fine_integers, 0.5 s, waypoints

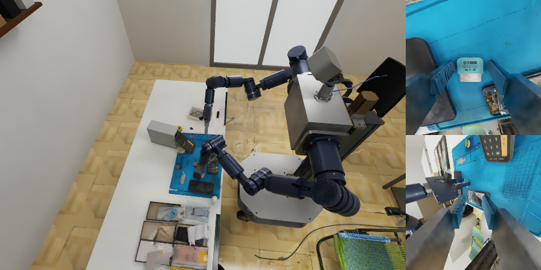R 500 -85 147, 2 74 -67, 0 -67 -74, 26. L 512 136 13, 13 -3 -99, -28 -96 0, 51. Camera 420 710 1197, 7 -59 -80, -99 -12 -1
49986,-8464,14750,-23069,110,-162,2615,51171,13587,1313,30876,-4449,2042,5109

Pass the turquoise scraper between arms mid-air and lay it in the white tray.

49991,-8448,14758,-23071,116,-161,2590,51018,13606,4464,30864,-4548,2052,2323
